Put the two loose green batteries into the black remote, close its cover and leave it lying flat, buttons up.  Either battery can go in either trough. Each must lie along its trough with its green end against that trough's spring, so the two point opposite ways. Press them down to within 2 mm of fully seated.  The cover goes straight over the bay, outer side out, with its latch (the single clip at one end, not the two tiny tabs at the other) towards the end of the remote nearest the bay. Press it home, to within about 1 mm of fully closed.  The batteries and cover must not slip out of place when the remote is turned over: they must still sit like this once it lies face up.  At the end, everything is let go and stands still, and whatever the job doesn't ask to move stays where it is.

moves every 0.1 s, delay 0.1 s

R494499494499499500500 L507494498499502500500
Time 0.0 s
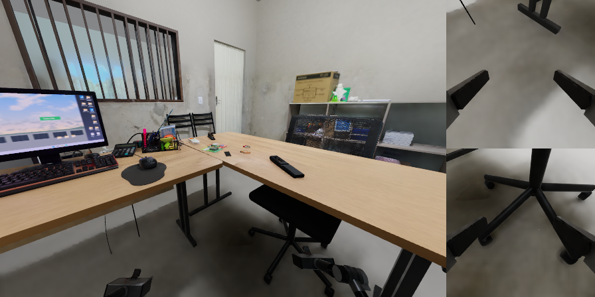C517 R604699400498568573600503500082e610660255 L398712379499570572600501500082e393663236 E500517

R493499488498498499500 L513488498498504501500
R480497476496496498500 L527475496497509501500
R470495465495494498500 L539465494495513501500
R464494460495492498500 L544460493494514502500
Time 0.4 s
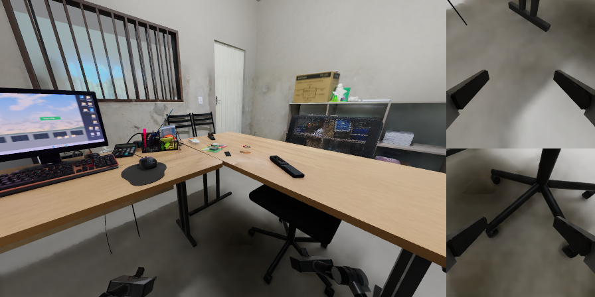C517 R594697391495572569600501506082e609661252 L409704376507574567599501489082e391662239 E500517

R461493458494492498500 L546457493494515502500
R460493457493492498500 L547456491494515502500
R460494457493492498500 L547457490494515503500
R460494457494492498500 L548457489494515503500
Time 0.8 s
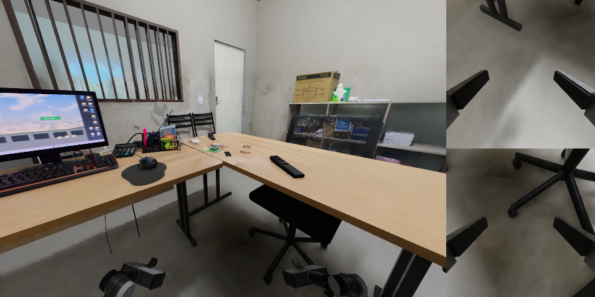C517 R576693372488578561598500520082e605662244 L429687371518581556595502467082e391661252 E500517

R460494457494492498500 L548459487494514503500
R461492458493492498500 L549461484494514504500
R461489459493492498500 L548461483493515504500
R462481461493492497500 L549462482493515504500
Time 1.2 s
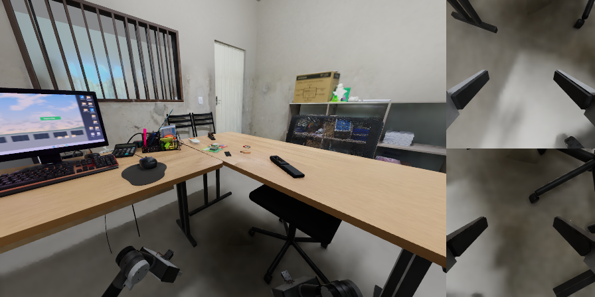C517 R555688350483586549594500534082e598663242 L452669362525589539584500446082e401656271 E500517

R464474463492493497500 L548464480494514505500
R468465468491494497500 L550465477494513506500
R471459471490495496500 L550466476493513506500
R477456478491497496500 L547469475493513506500
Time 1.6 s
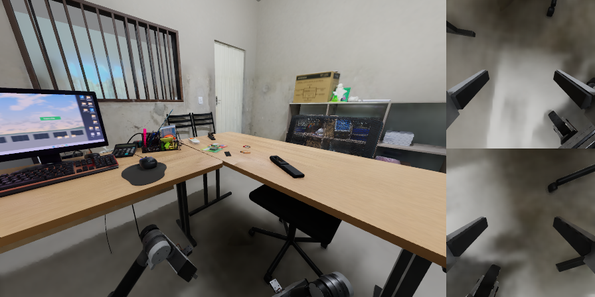C517 R543675336483592535591500542082e588661249 L471657352524594526574500432082e413650285 E500517

R481455483492497496500 L545470476494512506500e530472534
R489467490495498497500 L532479484496509504500e513477529
R493478497497500499500 L519485492499506503500
R499491499e502496516 L507493497500503502500
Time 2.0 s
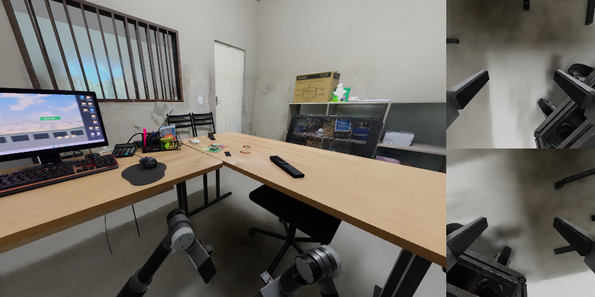C517 R536660330486595527589501546082e577657262 L485648344521597516564499423082e422642295 E500517

R501499501e508499508 L501497500e497496506
R503502501 Le495497505
R504502501
R504502501
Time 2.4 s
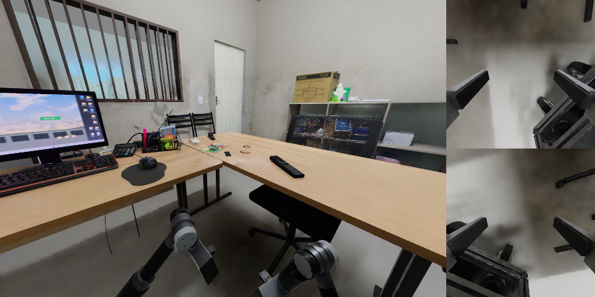C517 R535658330485595527589501546082e577657265 L486648344521597515564499423082e423640297 E500517

R503502501
R502502500
hold
hold
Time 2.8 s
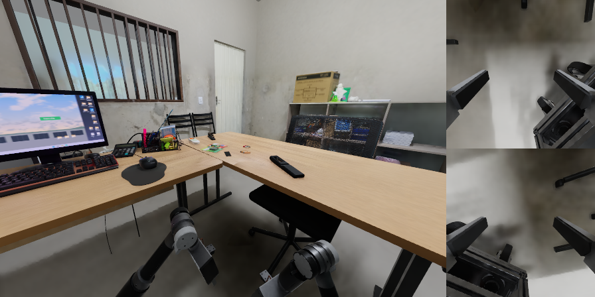C517 R536659330486595526589501545082e578656265 L486647344520597516563499423082e423640297 E500517

hold
R500493500e501493500 L500493500e501492500
R500486500e500486500 L500486500e500485500
R500482500e500483500 L500483500e500482501
R500482500e500483500 L500483500e501482501
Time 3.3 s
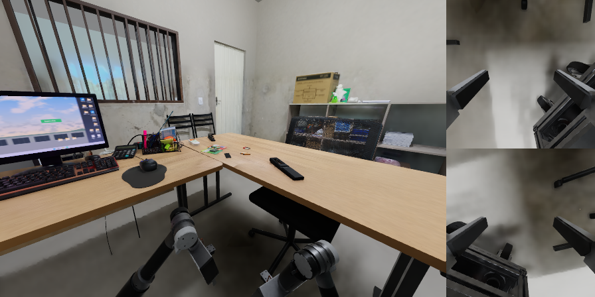C517 R533657329487596526589500545082e574654265 L482645344520597515563499422082e419638296 E500517

R500483501e503480496 L500483501e500481498
R500482500e503479496 L500482500e500479498
R500482500e501481498 L500482499e500481499
R500483499e501482499 L500482500e500482500
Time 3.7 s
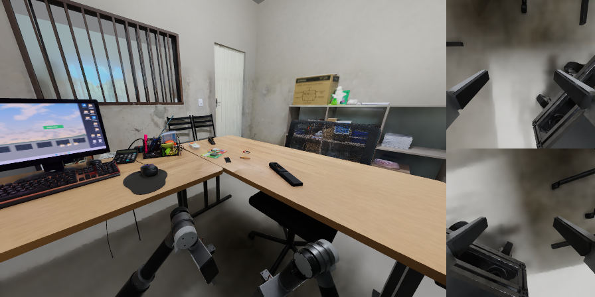C517 R536658329487596526589500545082e577655265 L484646343520597515563499422082e422638296 E500517

R499484500e503481496 L500483501e499480498
R501482500e503479496 L500482500e499479498
R501482500e501481498 L500482499e500481499
R500482500e500482499 L500483500e500482500
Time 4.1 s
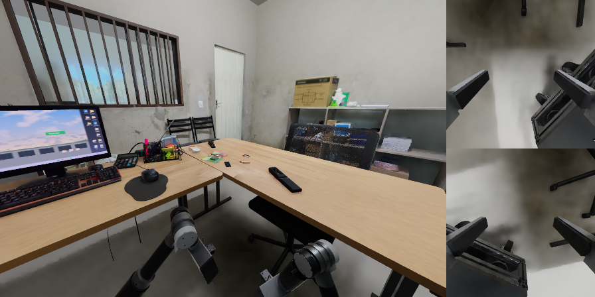C517 R535659328486595527589501545082e577657263 L485647342520597516563499422082e422640295 E500517

R499482499e500483500 L500483500e500482500
R500483499e500483499 L499482500e500482501
R500484501e503481496 L500483501e499481498
R500481500e503479497 L500482500e500479498
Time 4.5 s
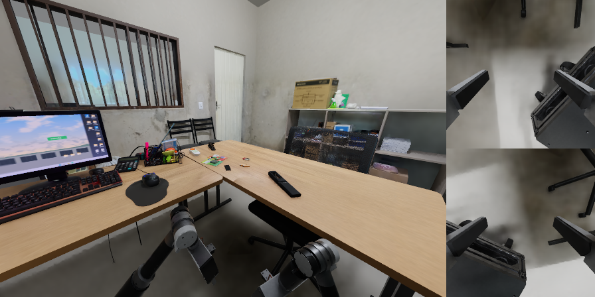C517 R536655330486595527590500544082e577654264 L486644344521597515562499422082e422637298 E500517

R500482499e501481499 L500482500e500481499
R500483500e500483499 L500483500e500482500
R500483500e500483499 L500483500e500482500
R500482500e500483500 L500482500e500482500
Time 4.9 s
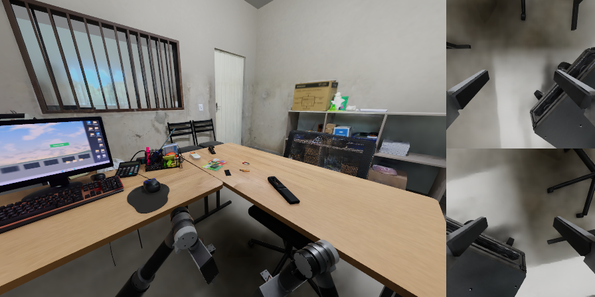C517 R536658330486595527590501544082e578656265 L486647345521597515563499422082e423639298 E500517

R500482500e500483500 L500482500e501482500
R500483501e503480496 L500483500e499481498
R500482499e503479496 L500482499e499479498
R500482499e501481498 L500482500e500481499
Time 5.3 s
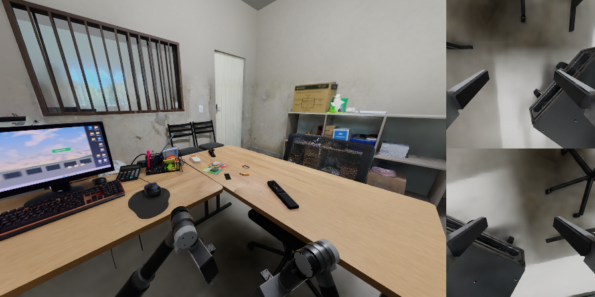C517 R534655328486595527590501544082e575654263 L483644342520597515563499422082e420637296 E500517

R500483500e501483499 L500482500e501482500
R500483500e501483499 L500483500e500482500
R500483500e502480496 L500483501e499481498
R501482500e503479496 L500482500e499479498
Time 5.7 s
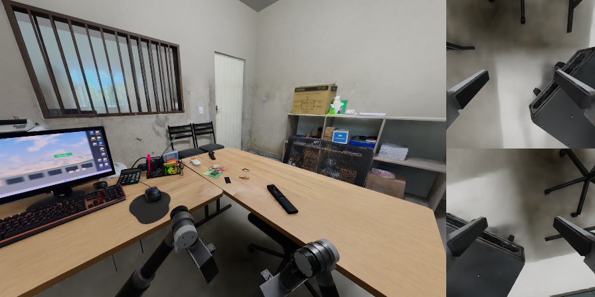C517 R535656332486595527590500544082e576655268 L484644346520597516563499422082e421638300 E500517

R500483500e501481498 L500482500e500481499
R500483500e500482499 L499482500e500482500
R500483499e500483500 L500483500e500482500
R500482499e501483500 L500483500e500482500
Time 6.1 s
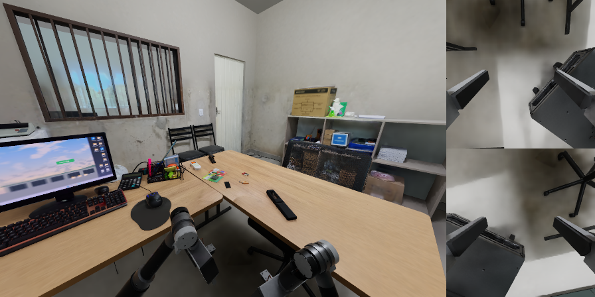C517 R536655333486595527589501545082e578653268 L486643347520597516563499423082e423636300 E500517

R500482500e500482500 L500482500e500482500
R500482500e500482499 L500482500e501482500
R500483500e500483500 L500483500e501482500
R500483500e500483500 L500483500e500482501
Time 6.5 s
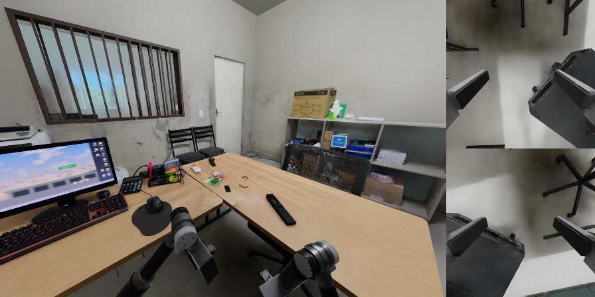C517 R537656324487596526590501544082e577653259 L486644339520597515562499421082e423637293 E500517

R499483501e502481497 L500483500e499481498
R500482500e502479497 L500482500e500479498
R500482499e501481498 L500482500e500481500
R500483499e501482499 L500482500e500482500
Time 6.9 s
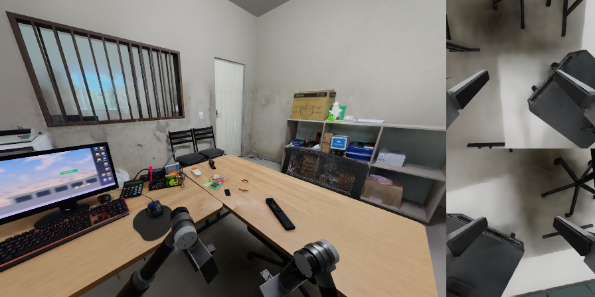C517 R536657331486595527590501544082e577655266 L485645345520597516563499422082e422638298 E500517

R500483500e501483499 L500482500e501482500
R500482500e500483500 L500482500e500482500
R500482500e500483500 L500483500e500482501
R500483501e502480496 L500483500e499481498
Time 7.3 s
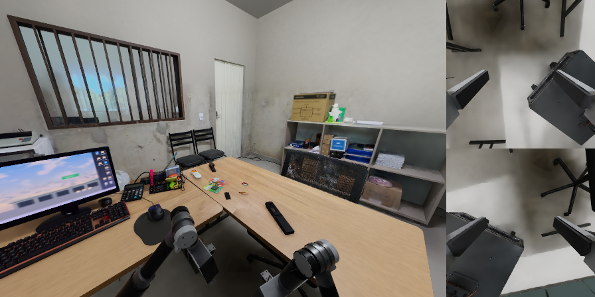C517 R536657329487596526590500544082e577655264 L485645343520597515562499422082e422638297 E500517

R500482500e503479496 L500482499e500479498
R500483499e502481498 L500482500e500481499
R501483500e501483499 L500483500e500482500
R500482500e500483499 L500483500e500482501
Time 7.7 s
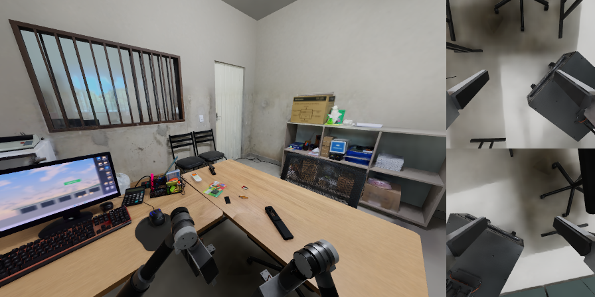C516 R537656330487596526590501544082e578653265 L486645344520597515562499422082e423637298 E500517

R499483500e502480496 L500483501e499481498
R500482499e503479496 L500481500e500479498
R500482499e501481498 L500482500e500481499
R500483500e500482499 L500483500e500482500
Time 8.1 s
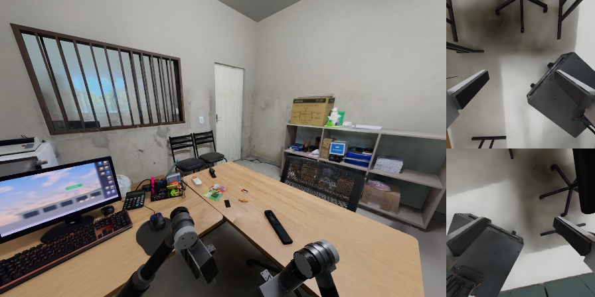C517 R532655327486595527589501545082e574653262 L482644341520597516563499422082e419637294 E500517

R500483500e500483499 L500483500e500482500
R500483500e501483500 L500482500e500482500
R500482500e501483500 L500482500e501482500
R500482500e500483500 L500482500e500482500
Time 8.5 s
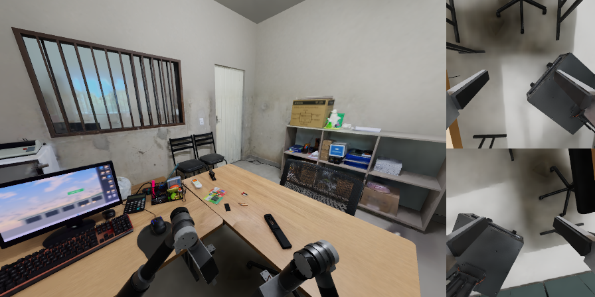C517 R539658329487596526590500544082e579655264 L488646344520597515562499422082e425639297 E500517

R499483501e502480496 L500483500e499481498
R501488499e503485496 L499488500e499486498
R501496499e502494498 L500495500e500494499
Re501499498 Le500498499
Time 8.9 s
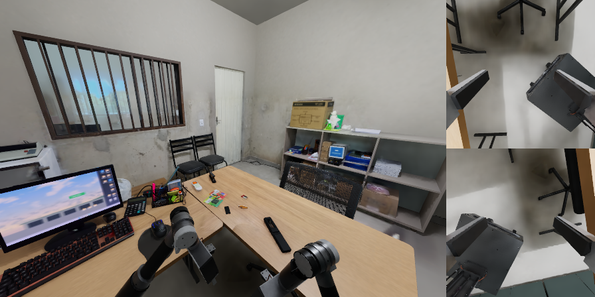C517 R535663327486595527590501544082e576661262 L485651341520597516563499422082e422644294 E500517

Re501499498 Le500498499
Re501498498 Le500499499
Re501498498 Le500499499
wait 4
R500492500e500493500 L500493500e500492500
R500485500e500486500 L500486500e500486500
R500482500e500483500 L500482500e501482500
R499483501e503480497 L500483501e499481498
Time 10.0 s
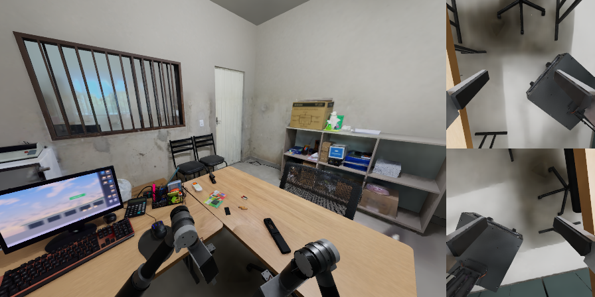C517 R533659326487596526590500544082e574657262 L482647340520597515563499422082e419640293 E500517

R500482500e503479496 L500482500e499479498
R500482500e501481498 L500482499e500481499
R500482500e500482499 L500482499e500482500
R499483500e503481496 L500483501e499481498
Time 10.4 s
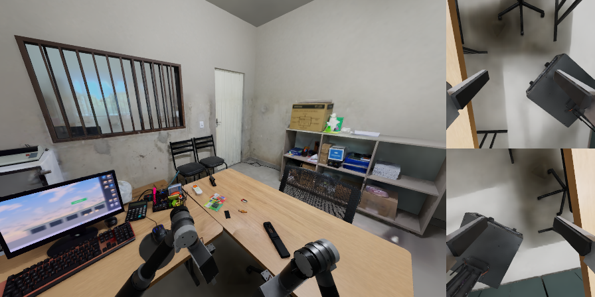C517 R537657333487596526590500543082e577655268 L486645347520597515562499421082e423638302 E500517

R500482500e503479496 L500482500e499479498
R501482500e501481498 L500482499e500481499
R500482500e500483499 L500482500e501482500
R500482500e501483500 L500483500e500482500
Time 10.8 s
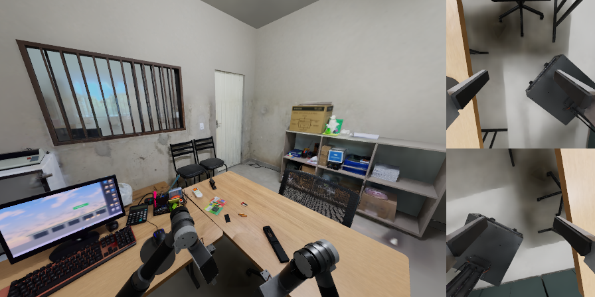C517 R537659330487596526590500544082e578657266 L486647344520597515562499422082e423640298 E500517

R500483500e503481496 L500483501e499481498
R500482500e503479496 L499482500e499479498
R500482500e501481498 L500482500e500481499
R500483500e500483499 L500482500e501482500
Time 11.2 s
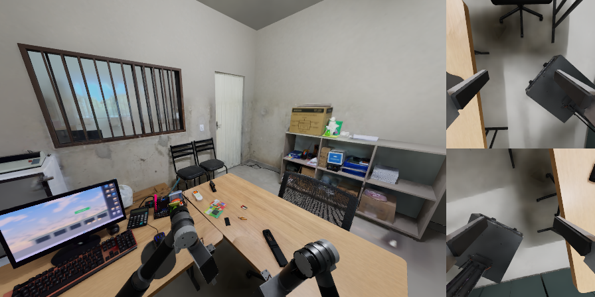C516 R535659327487596526589500545082e576657263 L484647341520597516563499422082e422641294 E500517

R499487500e503485496 L500487500e499485498
R501493499e503490497 L500493499e499490498
Re503495495 Le499496497
Re501497498 Le500497499
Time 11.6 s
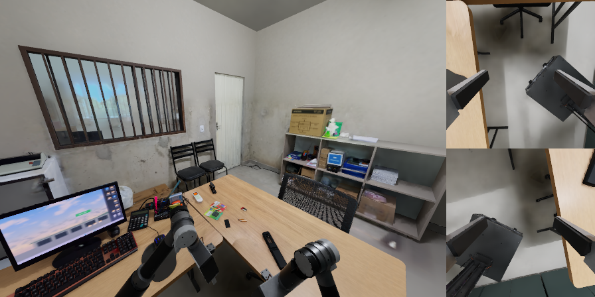C517 R534658329486595527590501544082e574657264 L483646343521597515562499422082e420640297 E500517

Re500500500 Le500499500
Re500500500 Le500499500
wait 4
E572630
E572630
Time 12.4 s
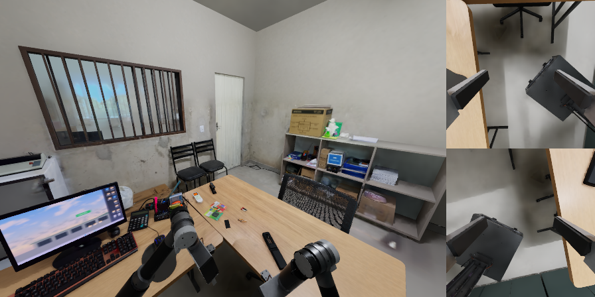C517 R535660327486595527589501545082e577658262 L485648340520597516563499422082e422642294 E504524

E526584
E502522
hold
hold
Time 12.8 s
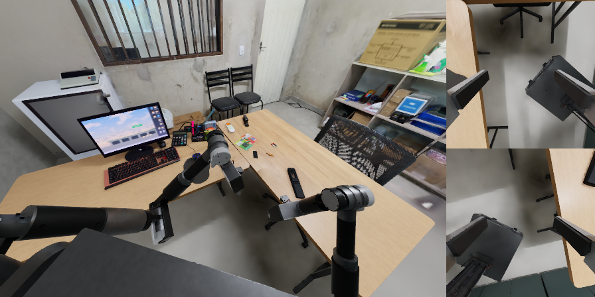C543 R555651314493595530598501521082e579650241 L510640340524597510541499409082e437633311 E514543

B505501497
B510502493
B515503490
B518504489
B518505488
B518505488
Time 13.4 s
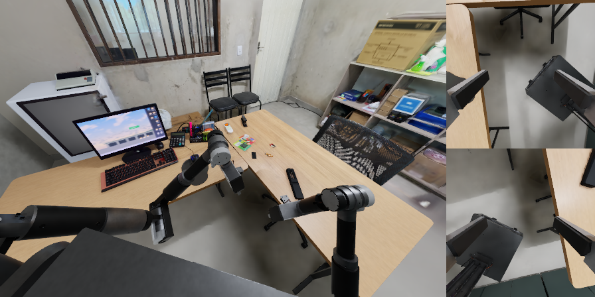C543 R556651313494595530598501519082e579650239 L512640339524597510540499408082e439633311 E514543

B518505488
B518505488
B519505488
B519506488
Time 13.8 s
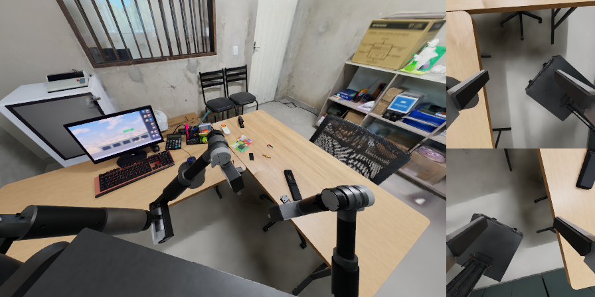C543 R557652315493595530598501520082e580650242 L511640341524597510541499409082e439633312 E514543

B519506488
B519506488
B518505488
B518505488
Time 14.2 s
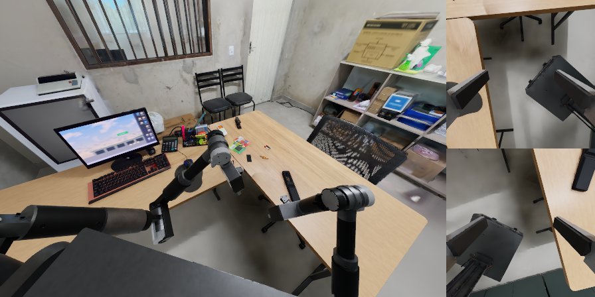C543 R560650315493595530598501521082e585649242 L515639340524597510542499409082e443632310 E514543

B518505488
B518505488
B519505488
B519505488
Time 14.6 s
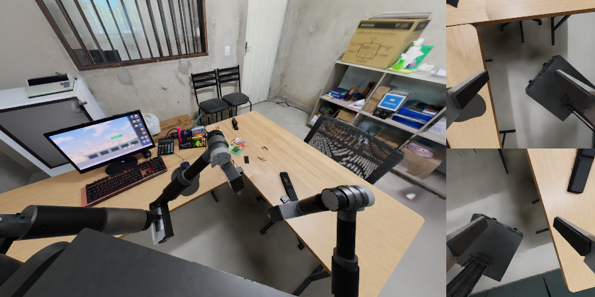C543 R557648314493595530598501520082e581647240 L512637340524597510541499409082e439630311 E514543

B519505488
B519506488
B518506488
B518506488
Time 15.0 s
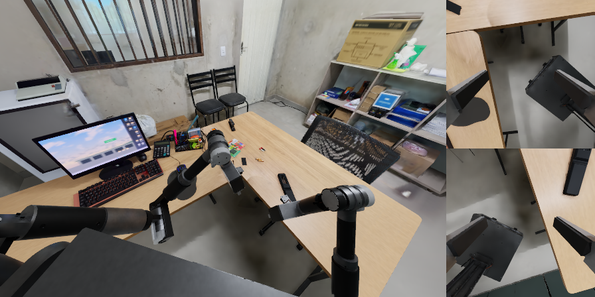C543 R558650319493595530598501521082e582648246 L513638345524597510541499409082e440631316 E514543

B518505488
B518505488
B519505487
B519505487
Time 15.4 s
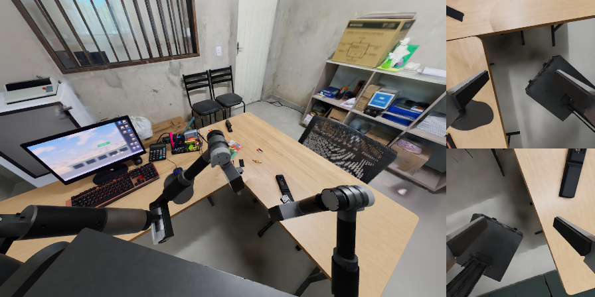C543 R559651317493595530598501520082e582649243 L514639343524597510541499409082e441633314 E514543

B519505487
B518505488
B518505488
B518506488
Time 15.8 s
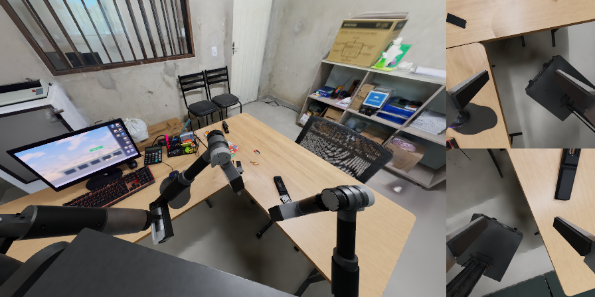C543 R557652315493595530598501520082e580650242 L512640342524597510540499408082e439633313 E514543

B518506488
B519506488
B519505488
B519505488
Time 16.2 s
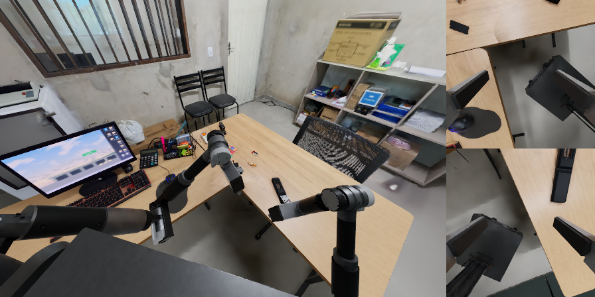C543 R558657314493595530598501521082e582655240 L513645340524597510541499409082e440638310 E514543

B518505488
B518505488
B518505487
B518505487
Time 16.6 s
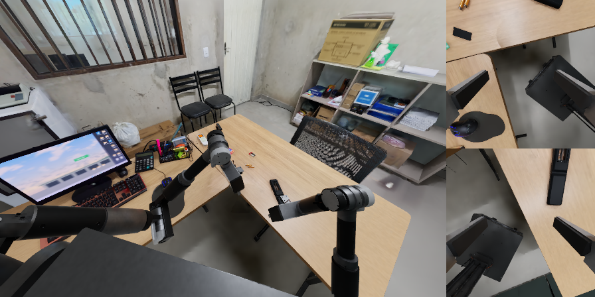C542 R561649316493595530598501521082e585647242 L516637342524597510541499409082e443630312 E514543

B518506488
B518506488
B518506488
B519505488
